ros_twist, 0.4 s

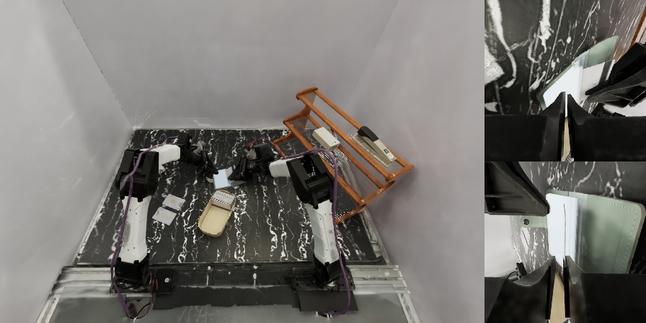R 413 13 29, 22 84 -49, 13 -52 -84, 10. L 452 90 24, 17 -76 -63, 14 -61 78, 0. Camera -110 -20 812, 62 -2 -79, -1 -100 1

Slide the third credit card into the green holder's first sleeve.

right_twist: {linear: {x: 0.010, y: -0.026, z: 0.006}, angular: {x: 0.00, y: 0.00, z: 0.00}}
right_gripper: {position: 0.010}
left_twist: {linear: {x: -0.001, y: 0.000, z: -0.001}, angular: {x: 0.00, y: 0.00, z: 0.00}}
left_gripper: {position: 0.000}
